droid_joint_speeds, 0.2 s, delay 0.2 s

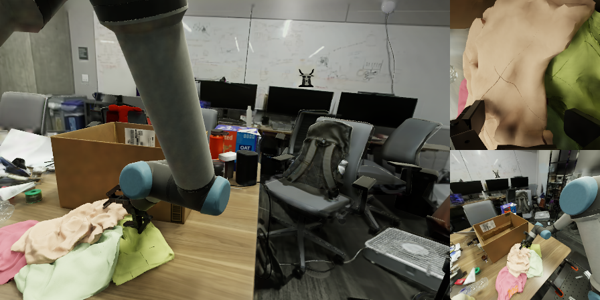R joints -211 -52 114 -140 -43 -16, 598 9 70, 25 70 -66, -22 -63 -75, 74. Camera -26 -200 456, 95 -16 -26, -14 -99 7

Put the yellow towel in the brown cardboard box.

[0.01, -0.03, -0.01, 0.03, -0.01, 0.02, 0.93]
